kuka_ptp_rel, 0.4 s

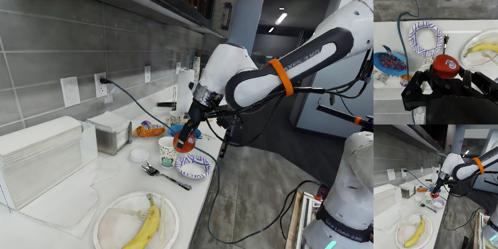R joints 8 -12 11 -141 2 148 1, 506 176 169, 29 8 -95, -27 96 0, 77. Camera 194 641 484, 51 -76 -40, -80 -59 11

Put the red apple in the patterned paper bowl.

PTP_REL {A1 -1.07, A2 2.08, A3 -2.28, A4 -3.51, A5 0.41, A6 5.21, A7 -3.54}
GRIP(49.8)
